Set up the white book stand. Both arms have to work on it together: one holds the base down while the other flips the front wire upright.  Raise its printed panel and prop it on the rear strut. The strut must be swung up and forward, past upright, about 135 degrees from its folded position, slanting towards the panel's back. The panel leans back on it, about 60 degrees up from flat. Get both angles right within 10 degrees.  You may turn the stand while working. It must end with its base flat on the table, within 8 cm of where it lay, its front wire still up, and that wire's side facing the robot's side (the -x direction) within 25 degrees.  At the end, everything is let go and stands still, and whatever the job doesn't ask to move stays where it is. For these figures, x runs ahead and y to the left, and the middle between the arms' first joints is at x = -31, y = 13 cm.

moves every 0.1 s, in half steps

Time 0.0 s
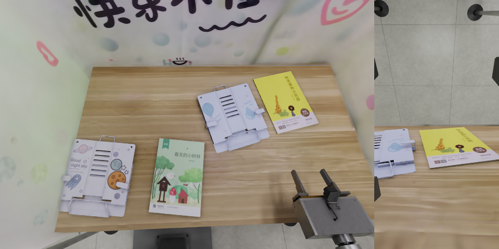C570 R598640268495536593600501505080e616613118 L387623277500600500504500400080e339582225

R496500500500498500470 L494512492500498500460
R492494502500498498470 L489524481498496500460
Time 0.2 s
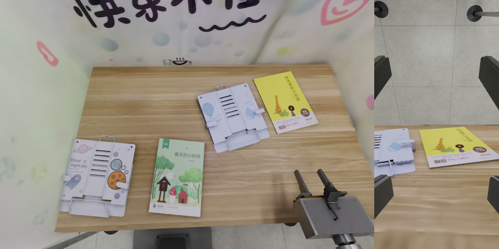C570 R598640268495536593600501505058e616612118 L387625276501600500504500400053e338583223

R484494499500496498488 L478550459496490500469
R474494499500494498500 L469572443494486498485
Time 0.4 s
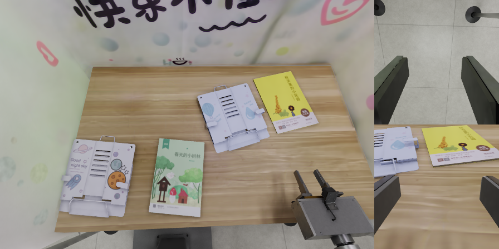C570 R596640268493537593600501507052e616612118 L385630272502600499508499400034e336585218

R464494496498490496500 L459594424492484498493
R458494496498488496500 L454604416492482498500
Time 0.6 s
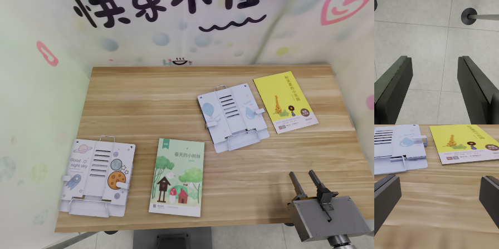C570 R592640267490538592599500511052e617613118 L381640265504600498514497401030e332589209

R448492496498486496500e494506506 L454608410490482500500
R440492493498484496500e490508508 L456608408490482502500
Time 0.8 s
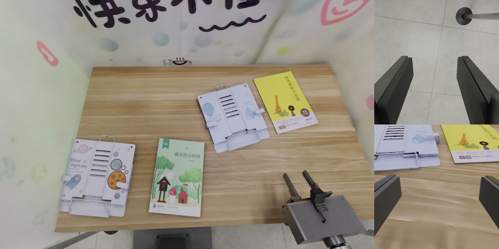C570 R587641266486540591599498517051e617613119 L376650257504600496520495402030e328592198

R434492493498484496500 L460608406492482502500
R430494493496482496500 L462608404492482502500
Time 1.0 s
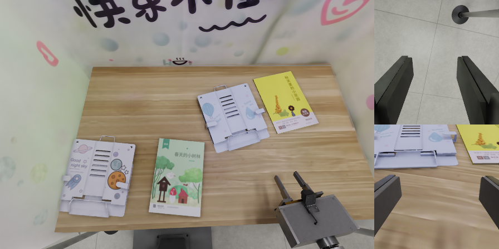C570 R580641265480542589597497523051e617614120 L373661249505600495527494404030e325594188

R428492493496482496500 L465606400492484502500
R428490493498482494500 L467604398494486502500e478500403
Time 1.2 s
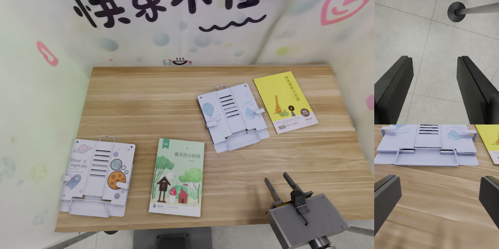C570 R572641264475544586595496530051e617616122 L370671240505600494532493406030e323595178

R428490493498480494500 L469600392494486502500e483494401
R428490495498480496500 L469596388494486502500
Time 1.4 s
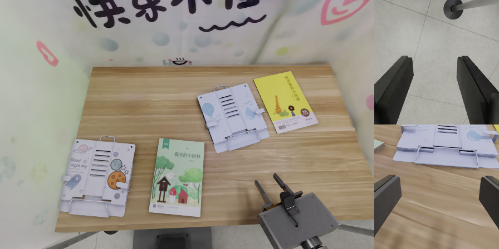C570 R565641262470546583593495536051e616617125 L367681231505600494537492407030e322595168

R430490495498482496500e477524529 L481592385496486500500
R428490495496482494500e469524529 L489588381498486498500
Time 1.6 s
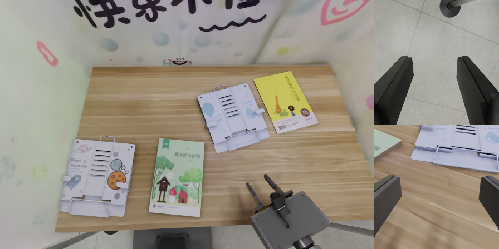C570 R558641261465549580590493543051e615620128 L365690221506600495541493409030e322595157

R426488495496482496500 L506582374500488496500
R428486497498480496500 L520576371500488494500
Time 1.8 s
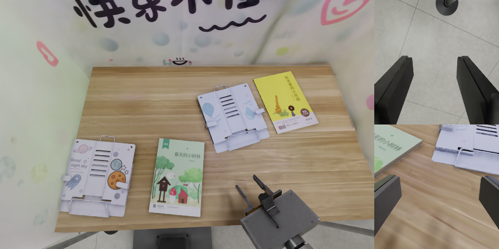C570 R550641260460551576587493550051e612622132 L365698210507600497545494411030e323594146

R428490495498480496500 L540566368500486490500
R428490495498482496500e456522532 L552558372503486488500
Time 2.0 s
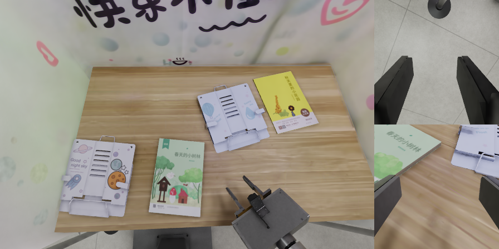C570 R543641259456553572582492556051e610625136 L369704198511599500548494413030e327594134

R428488495498482496500e448522532 L572544377505486484500
R426486495498482498500 L586532382505486482500
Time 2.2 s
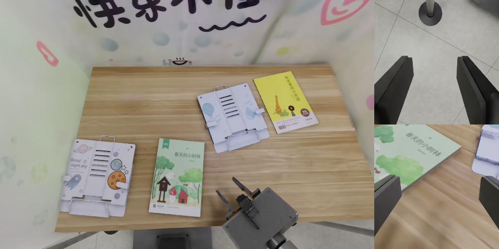C570 R535641257452555568578492562051e605627139 L376708187517599504552494415030e333593122

R426488497498482496500 L601518397505488482500
R428490497498482496500 L612508413505490484500
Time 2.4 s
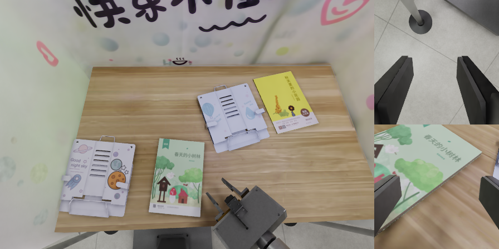C570 R528641256448558563574492567051e602629143 L386709178522597507555494417030e340593112

R426488497498482498500 L623496442507494486470
R426488495498482496500 L630490460509496488470
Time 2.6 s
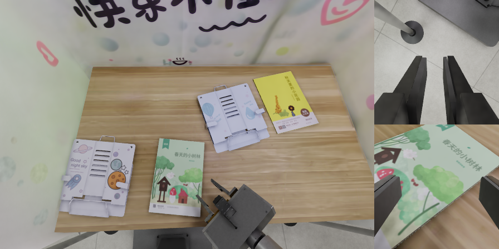C570 R521641255445560559569492572051e598631148 L398709173525596511555495417005e349594104

R426488495498480496500 L631482492511494488489
R426488495498480496500 L630476512510490490500
